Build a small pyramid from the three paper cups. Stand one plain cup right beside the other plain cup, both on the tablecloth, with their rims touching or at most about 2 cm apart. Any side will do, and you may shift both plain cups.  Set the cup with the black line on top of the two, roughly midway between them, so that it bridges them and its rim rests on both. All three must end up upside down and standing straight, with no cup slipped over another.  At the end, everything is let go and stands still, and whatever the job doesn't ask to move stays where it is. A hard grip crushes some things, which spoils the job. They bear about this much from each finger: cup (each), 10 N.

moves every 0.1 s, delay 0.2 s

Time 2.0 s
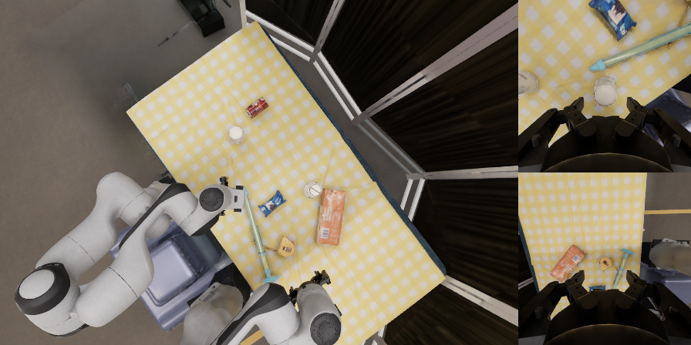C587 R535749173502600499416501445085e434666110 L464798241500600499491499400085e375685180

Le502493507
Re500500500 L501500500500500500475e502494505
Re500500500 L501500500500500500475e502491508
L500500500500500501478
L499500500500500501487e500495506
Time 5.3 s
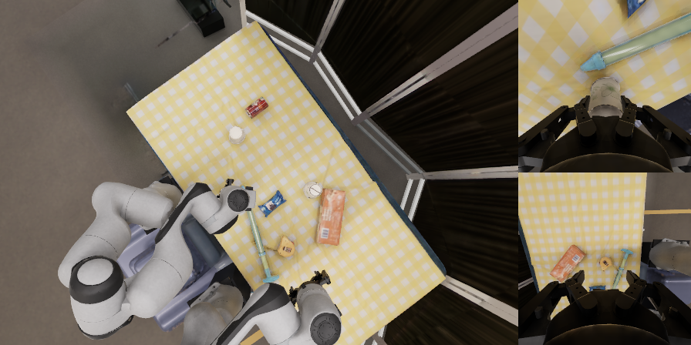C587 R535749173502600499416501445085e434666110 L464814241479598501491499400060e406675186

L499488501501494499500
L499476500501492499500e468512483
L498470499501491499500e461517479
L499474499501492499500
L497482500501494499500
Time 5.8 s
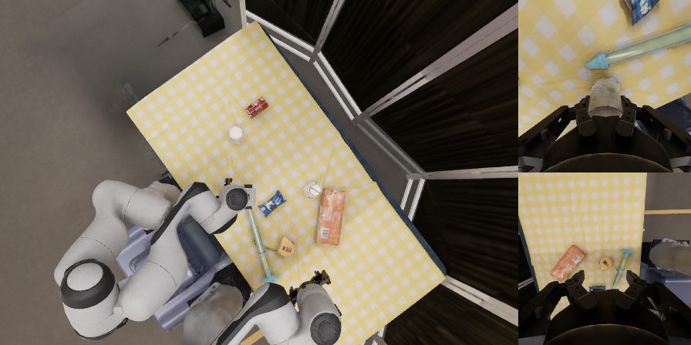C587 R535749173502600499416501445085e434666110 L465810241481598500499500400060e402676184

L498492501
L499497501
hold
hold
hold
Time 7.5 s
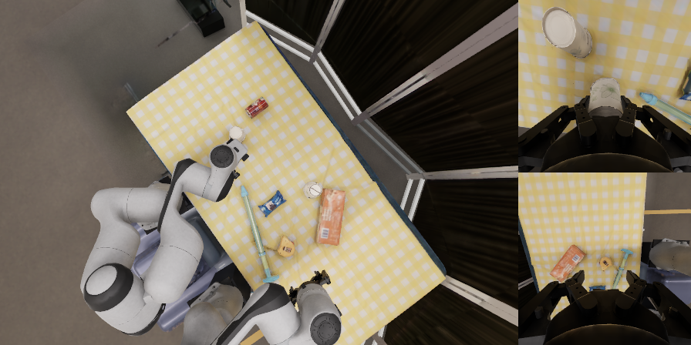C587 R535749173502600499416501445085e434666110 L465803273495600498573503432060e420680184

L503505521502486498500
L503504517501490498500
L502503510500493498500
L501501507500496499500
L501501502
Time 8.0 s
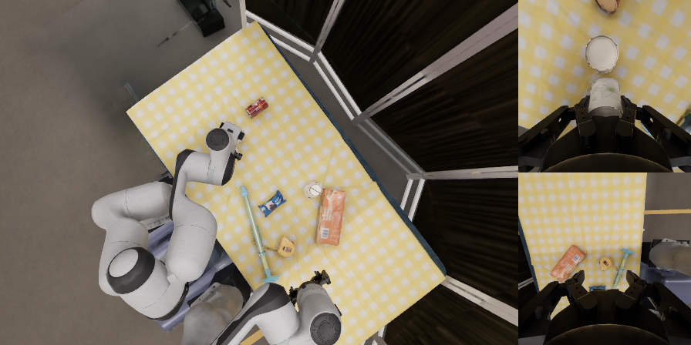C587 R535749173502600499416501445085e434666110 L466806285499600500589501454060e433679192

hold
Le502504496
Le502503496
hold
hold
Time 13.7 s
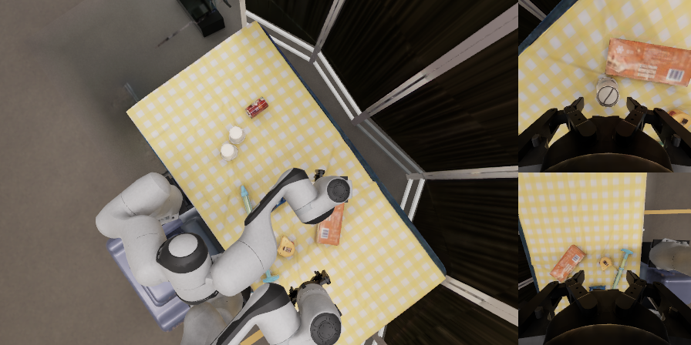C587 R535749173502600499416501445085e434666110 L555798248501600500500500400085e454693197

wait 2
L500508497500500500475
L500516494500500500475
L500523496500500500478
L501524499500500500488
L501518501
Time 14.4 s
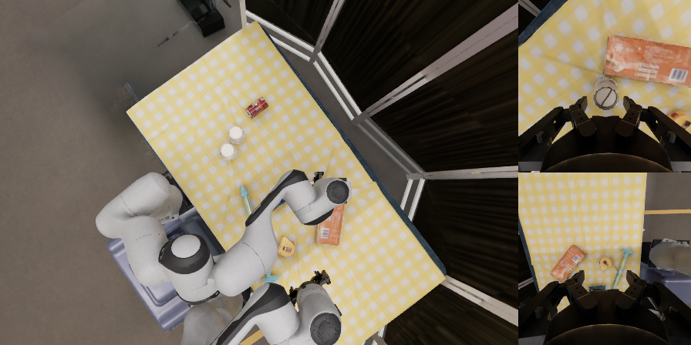C587 R535749173502600499416501445085e434666110 L555801246500600500500500400072e455695197

L501514500
L501508499
L500506500
L500503501
hold
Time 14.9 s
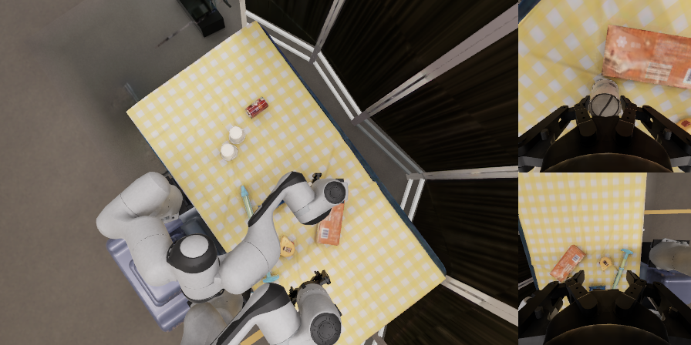C587 R535749173502600499416501445085e434666110 L555810246500600500500500400060e458699196

hold
hold
L500505499
L500511499
L500513500
L501511501
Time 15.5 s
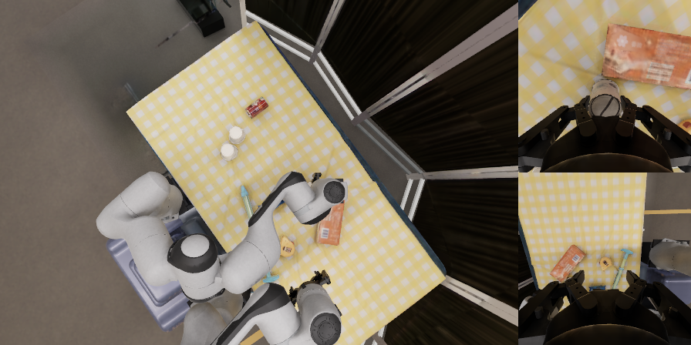C587 R535749173502600499416501445085e434666110 L554812246500600500500500400060e458700196

L500508501
L500507501
L500498501
L500490501
L496479504
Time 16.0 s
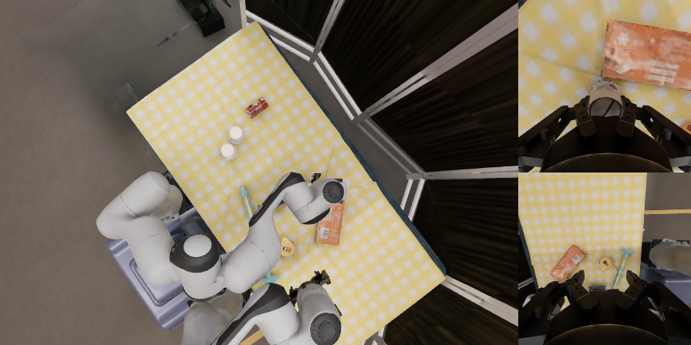C587 R535749173502600499416501445085e434666110 L555814246500600500500500400060e459701196

L491471504
L486477505
L486488505
L492497503
L497499501
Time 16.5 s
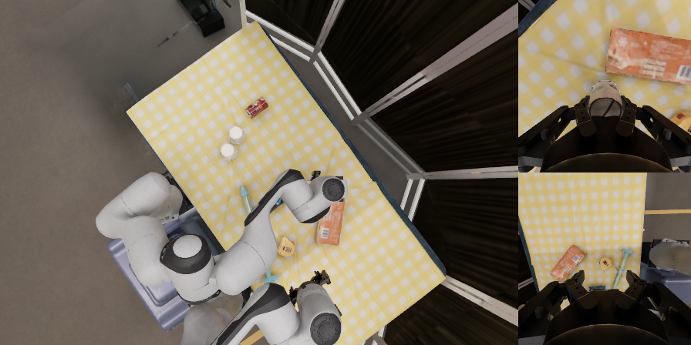C587 R535749173502600499416501445085e434666110 L552805248500600499500499400060e455695196

hold
hold
hold
hold
hold
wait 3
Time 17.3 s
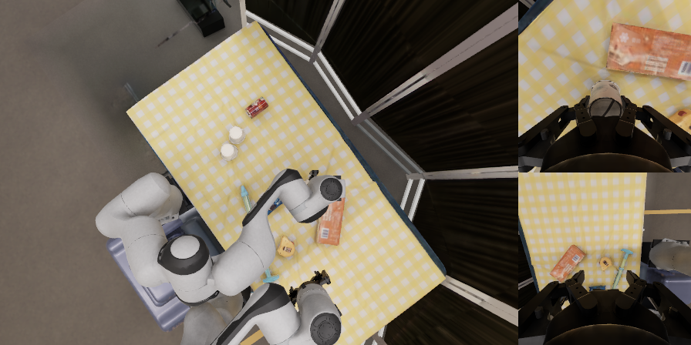C587 R535749173502600499416501445085e434666110 L551804248500600500500500400060e454694196

hold
L491498505
L483496511
L469493518
L462491522
L453490526
L449489528
L447488530
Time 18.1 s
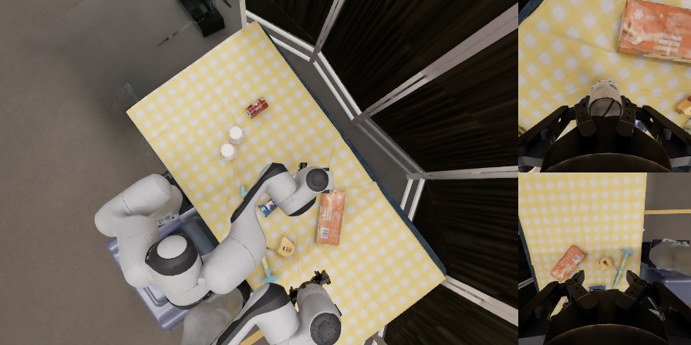C587 R535749173502600499416501445085e434666110 L540802255500600500500500400060e449688197

L448488529
L449488529e475482503
L449488529e476486501
L449488529
L450488529
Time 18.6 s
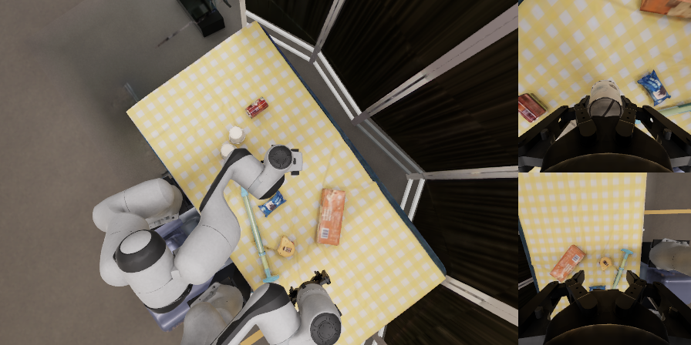C587 R535749173502600499416501445085e434666110 L510796273500600500500500400060e436675201

L450488530
L450487530
L456489525
L462489522
L473492516
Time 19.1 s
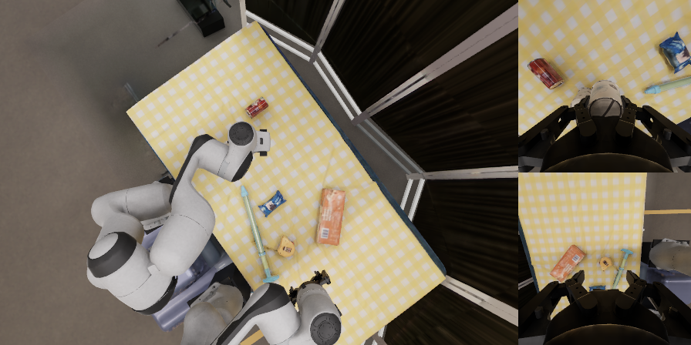C587 R535749173502600499416501445085e434666110 L483790288500600500500500400060e427671201

L479493513
L488495508
L492496505
L498497502
L500498501
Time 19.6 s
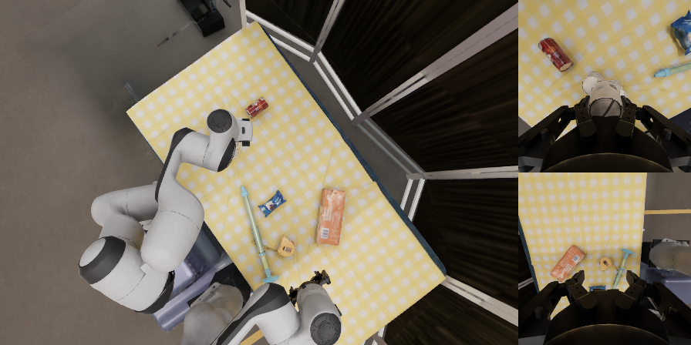C587 R535749173502600499416501445085e434666110 L471788295500600499500499400060e425671200

L501498501
L501498501
L501498501
hold
hold
hold
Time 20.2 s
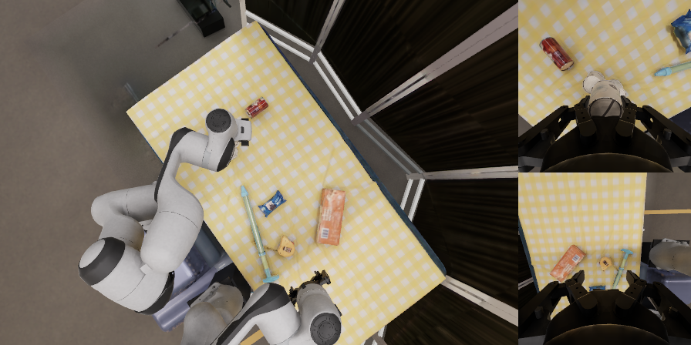C587 R535749173502600499416501445085e434666110 L470787295500600500500500400060e425671200

hold
L500507500
L500513500
L500516501
L501513502
L501508501
L501506500
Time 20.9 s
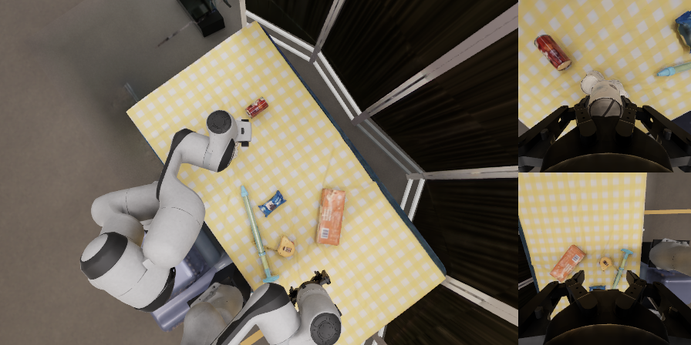C587 R535749173502600499416501445085e434666110 L470791295500600500500500400060e425670202

L501503500
L501502501
hold
hold
hold
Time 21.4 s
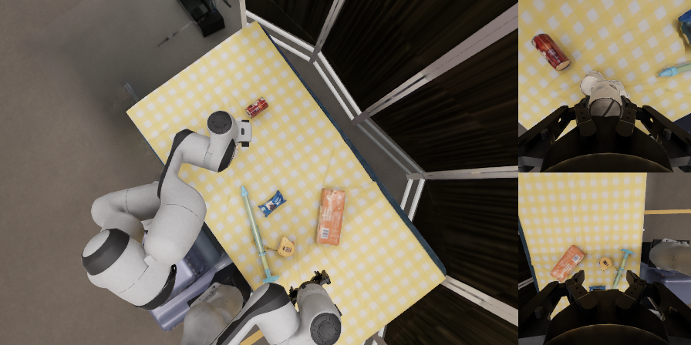C587 R535749173502600499416501445085e434666110 L470793295500600500500500400060e426669204

hold
hold
hold
L500500500500500500525
L500500500500500500525
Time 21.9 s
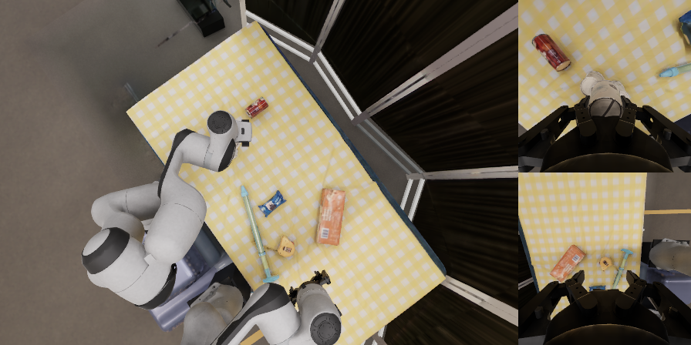C587 R535749173502600499416501445085e434666110 L470793296500600500500500400060e426669204

L500494500500500500522
L500488500500500500513
L499477499
L498471498
L499462498
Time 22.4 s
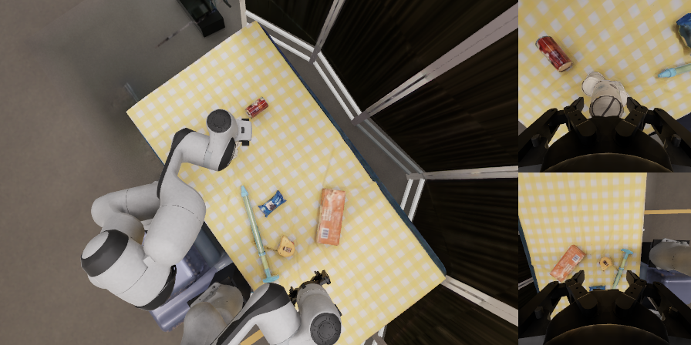C587 R535749173502600499416501445085e434666110 L471790296501600500500500400085e426670202

L499457499
L498462499
L498472498
L498485498
L499488498
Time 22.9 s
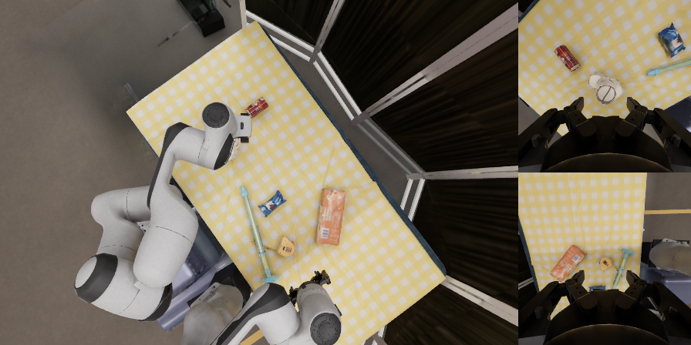C587 R535749173502600499416501445085e434666110 L471773296501600500500500400085e422674192

L498493498
L498497498
L498499499
L499499499
L499499499
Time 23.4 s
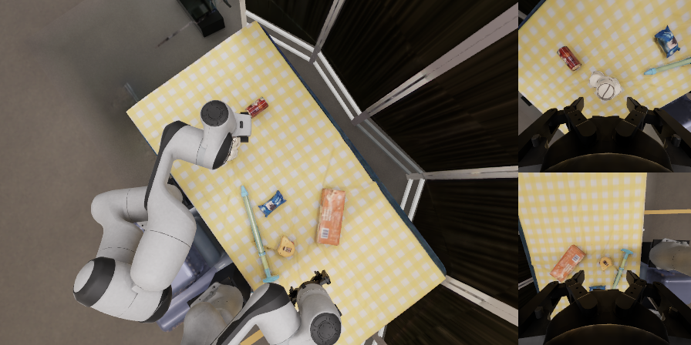C587 R535749173502600499416501445085e434666110 L471768296500600500500500400085e421675190

L499499499
hold
hold
hold
hold
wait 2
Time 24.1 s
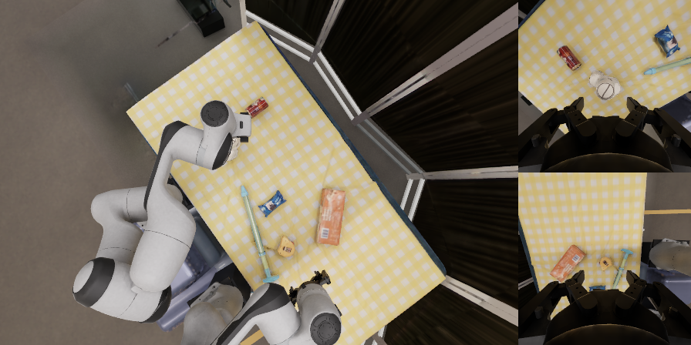C587 R535749173502600499416501445085e434666110 L470768296500600500500500400085e421675190

hold
hold
hold
hold
hold
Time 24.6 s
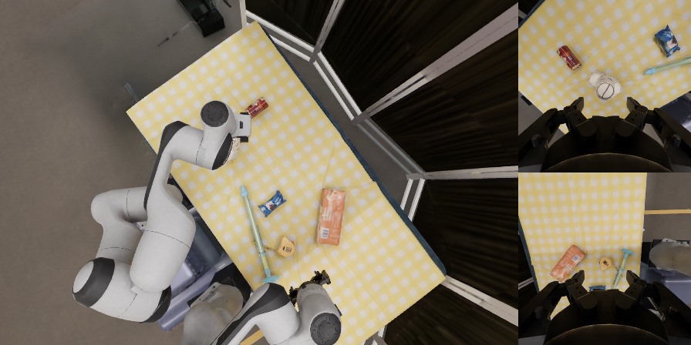C587 R535749173502600499416501445085e434666110 L470768296500600500500500400085e421675190

hold
hold
hold
hold
hold
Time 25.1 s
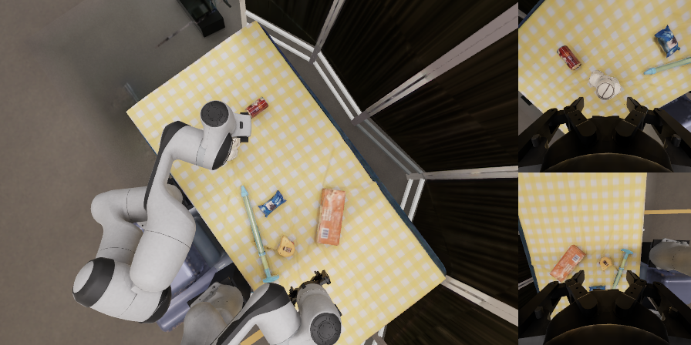C587 R535749173502600499416501445085e434666110 L470768296500600500500500400085e421675190

done
